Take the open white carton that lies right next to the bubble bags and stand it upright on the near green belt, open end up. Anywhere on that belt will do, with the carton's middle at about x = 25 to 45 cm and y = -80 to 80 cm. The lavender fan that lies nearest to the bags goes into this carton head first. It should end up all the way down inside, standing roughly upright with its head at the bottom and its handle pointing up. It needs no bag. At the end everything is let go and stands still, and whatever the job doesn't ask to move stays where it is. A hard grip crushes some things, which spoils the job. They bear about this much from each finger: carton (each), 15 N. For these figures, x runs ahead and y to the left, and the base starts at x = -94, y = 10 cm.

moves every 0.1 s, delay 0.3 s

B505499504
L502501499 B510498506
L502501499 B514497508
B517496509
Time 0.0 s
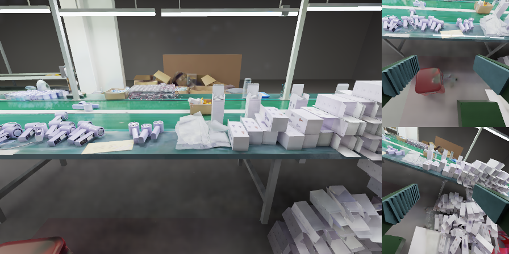C523 R619537286500532595595469510086e688559208 L383541326501563577600496502086e322522220 E500523

B518495510
B518495510
B518495510
B518495510
B518495510
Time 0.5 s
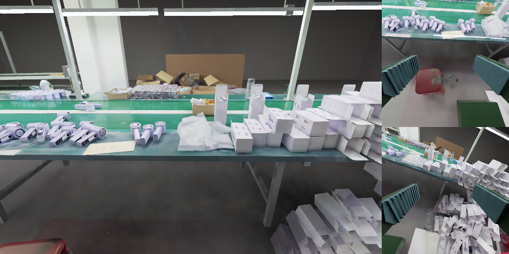C523 R620535287500532595595469510086e688557208 L383539326501563577600496502086e322520220 E500523

B518495510
B518495510
B518495510
B518495510
B518495510
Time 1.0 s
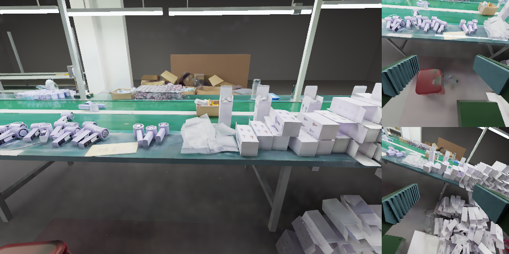C523 R617534288499532595595469511086e686555209 L380537325501564577600496503086e320518218 E500523

B518495510
B518494511
B519494511
B519495510
B519495510
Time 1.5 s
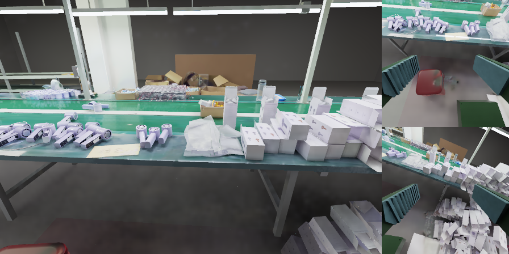C522 R616533286501532595595469510086e684555207 L380537326501564577600496501086e319518220 E500523

B518495510
B518495510
B518495510
B518495510
B518495510
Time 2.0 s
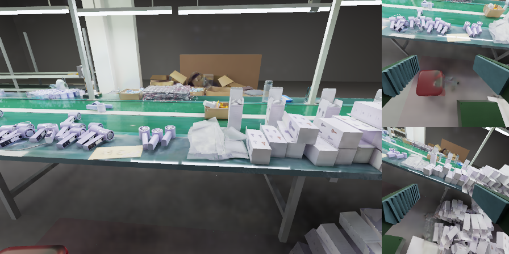C523 R618535287499532595595469511086e687556209 L381539325501564577600496503086e321519218 E500523

B518495510
B518495511
B518495511
B518495510
B518495510
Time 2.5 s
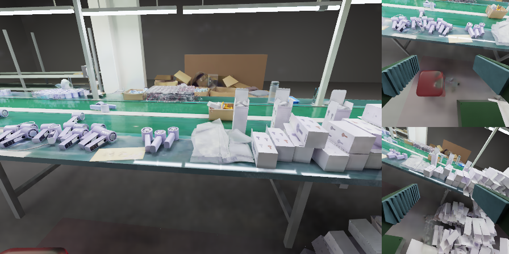C523 R620538287500532595595469510086e688559208 L384542326501564577600496502086e323522219 E500523

B518495510
B518495510
B518495510
B518495510
B518494511
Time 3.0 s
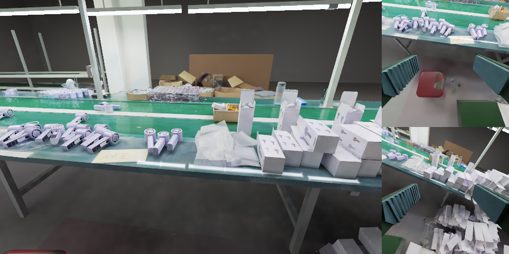C522 R617531290501532595595469509086e685552210 L382534332502564577600496501086e319515226 E500523

B518494510
B518495510
B518495510
B518495510
B518495511
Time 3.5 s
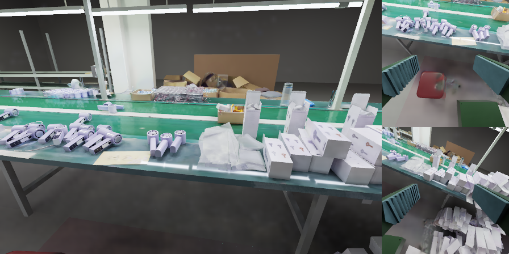C523 R618536287501532595595469510086e686558208 L382540328502564577600496501086e320521222 E500523

B518495510
B518495510
B518495510
B518495510
B518495510
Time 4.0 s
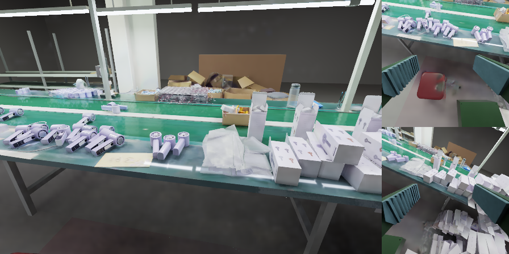C523 R619535286501532595595469510086e687557206 L383539327502564577600496501086e321520221 E500523

B518495510
B518495510
B518495511
B518495511
B518494510
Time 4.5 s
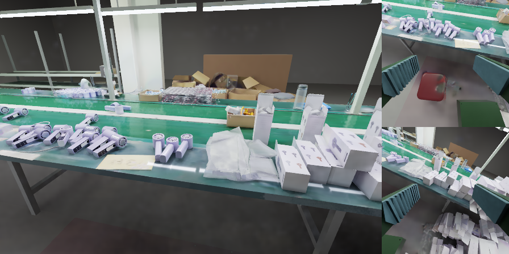C523 R621534285501532595595469510086e689556206 L386538326502564577600496501086e324519220 E500523

B518494510
B518494510
B518495510
B518495511
B518495511
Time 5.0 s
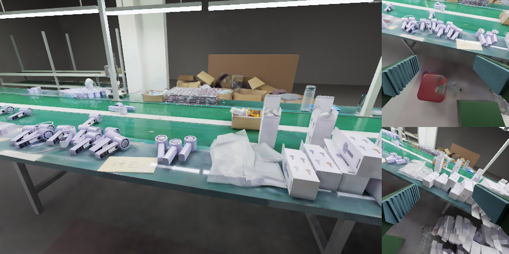C523 R615530288501532595595469509086e682552208 L379534328502564577600496501086e317515223 E500523

B518495510
B518495510
B518496510
B518496510
B518496510
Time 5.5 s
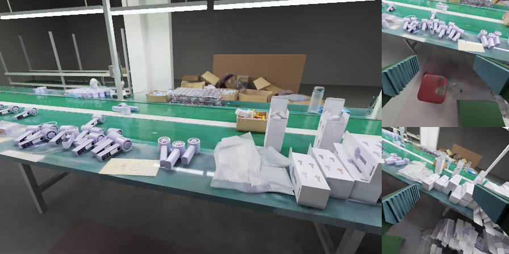C522 R618533285501532595595469510086e686554205 L382536325501564577600496501086e321517219 E500523

B519496510
B519496510
B519496510
B519497511
B518497511
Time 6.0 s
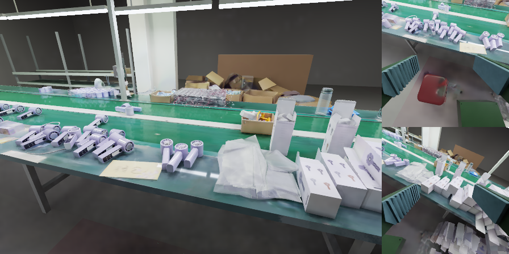C523 R622537283501532595595469510086e690559204 L386541323501564577600496501086e325522217 E500523

B518497510
B518497510
B518497510
B519497510
B519497510
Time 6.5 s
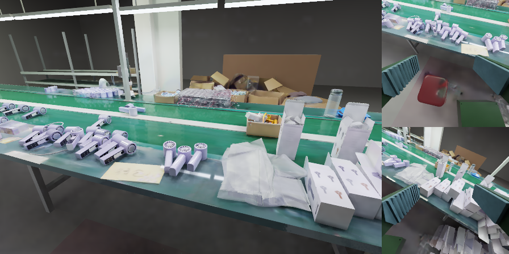C523 R618539287500532595595469511086e687561208 L382543325501564577600496502086e321524219 E500523

B519497510
B519497511
B518497511
B518497510
B518497510
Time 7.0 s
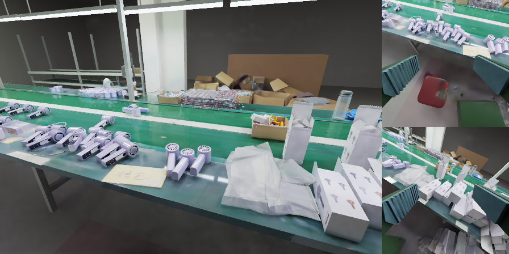C522 R620537287502532595595469508086e686559207 L384541331503564577600496500086e321522226 E500523

B519497510
B519496510
B519496511
B519496510
B519497510
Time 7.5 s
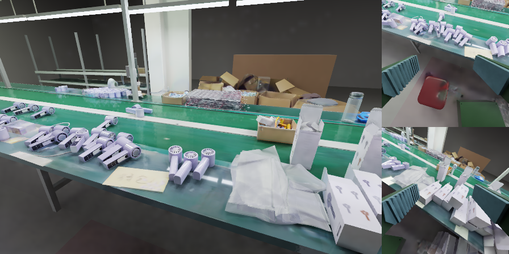C523 R621537289500532595595469511086e690558210 L384540327501564577600496502086e324521220 E500523

B519497510
B518497510
B518497510
B518497510
B519497510
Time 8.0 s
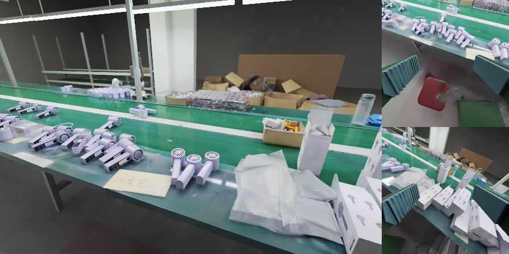C523 R618532287500532595595469510086e687554208 L382536326501564577600496502086e321517219 E500523

B519497510
B519497511
B519497511
B518497510
B518497510
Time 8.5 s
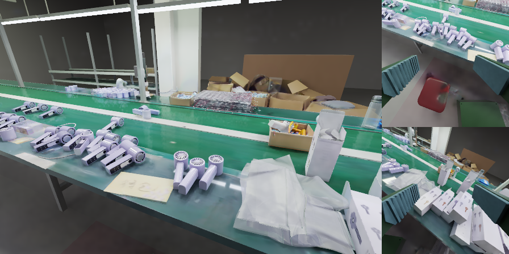C522 R619539287498532595594469512086e689561210 L382543321499564577600496504086e323524214 E500523

B514498507
B509499505
hold
hold
hold
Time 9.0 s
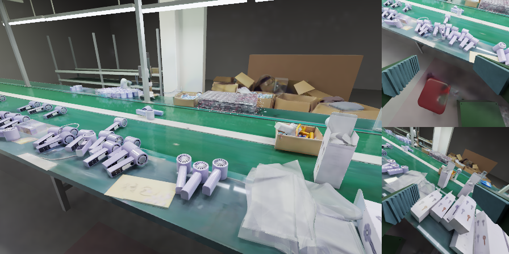C523 R617536285501532595595469510086e685557204 L381539325502564577600496501086e319520219 E500523

hold
hold
E367559
E367559
E413521
E475501
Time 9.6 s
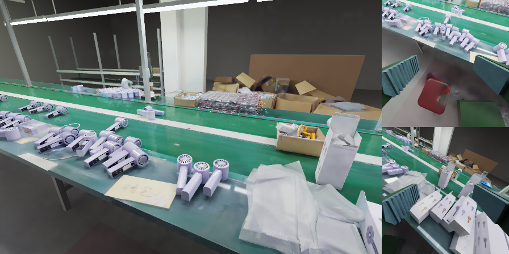C523 R617536284501532595595469509086e685557204 L381539325502564577600496501086e319520219 E495525

hold
hold
R500501500499500500500e500499499
R498505501495500500500e500494497
R497510502490501500500e500487494
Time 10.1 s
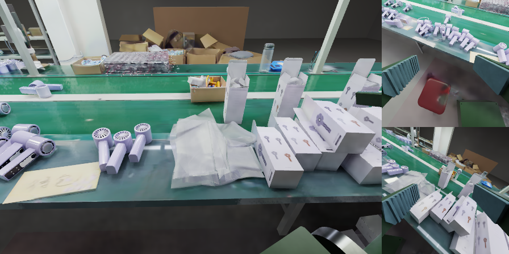C535 R584532331457532585580470552086e680552291 L355536259466564569588496547086e349517137 E473534

R496513503485502499500e499479491
R494516503482503499500e498472490
R492520503478504499500e495466491
R491522503475504498500e493461494
R491524503473506498500e489455497
R490526503471508497500e485452502
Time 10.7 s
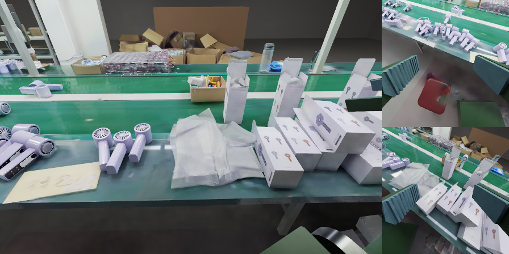C535 R581539333461555574582484555086e679541288 L355536259466564569588496547086e349517137 E473534

R489525503471509497500e480449507
R488525503471511496500e476449513
R487526503471512495500e471449520
R486527503472512494500e467453526
R486528503474513494500e464458531
